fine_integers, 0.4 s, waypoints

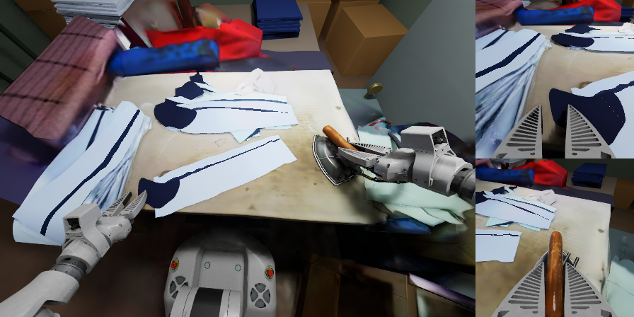R 573 -439 89, 66 35 -67, 47 -88 -1, 35. L 400 268 18, 78 8 -63, 10 -99 0, 46. Camera 290 -116 561, 44 7 -90, 6 -100 -4
57258,-43938,8926,-26190,-6478,-11654,3516,39951,26806,1815,-27874,-1447,-13359,4574

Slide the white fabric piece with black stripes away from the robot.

57153,-44152,8724,-26254,-6570,-11640,7408,40010,26752,1841,-27884,-1455,-13389,0
